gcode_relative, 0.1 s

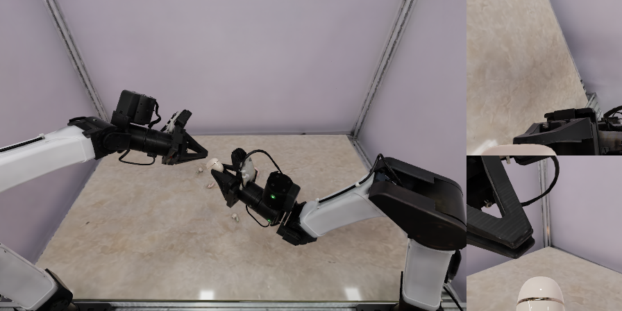R 289 35 227, 63 76 13, 77 -63 -5, 23. L 303 77 276, 19 -86 -47, -37 -51 78, 7. Camera -153 -16 674, 75 2 -67, 1 -100 -2

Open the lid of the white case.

T1 G91 G1 X0.0 Y0.0 Z0.0 A0.0 B0.0 C0.0 S0.0
T2 G91 G1 X-2.1 Y1.0 Z-1.9 A0.1 B0.2 C0.1 S6.0
